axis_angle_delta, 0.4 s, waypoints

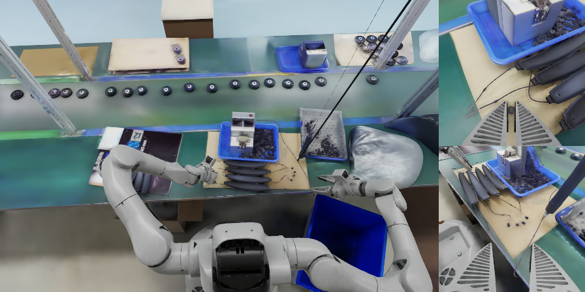R 364 -428 100, 40 49 -77, 77 -64 0, 69. L 481 70 20, 41 -29 -87, -57 -82 1, 12. Camera -95 39 1341, 49 0 -87, -4 -100 -2

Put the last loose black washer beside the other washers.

right position: 0.0 0.0 0.0; rotation: 0.83 0.46 -0.32 0.1; gripper: 7.0
left position: 0.0 -0.2 0.0; rotation: -0.49 -0.05 -0.87 0.3; gripper: 2.1
